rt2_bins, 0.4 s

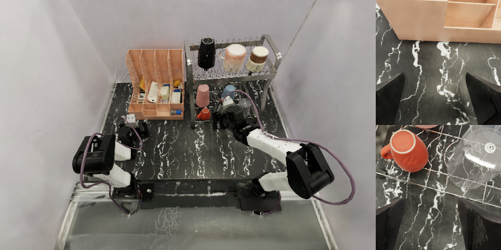R 346 -142 114, 80 28 -54, 33 -94 0, 76. L 347 318 38, 94 1 -34, 3 -100 5, 89. Camera -125 11 849, 51 2 -86, 0 -100 -3

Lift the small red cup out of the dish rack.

0 139 144 130 125 134 140 37 128 128 128 128 128 128 0
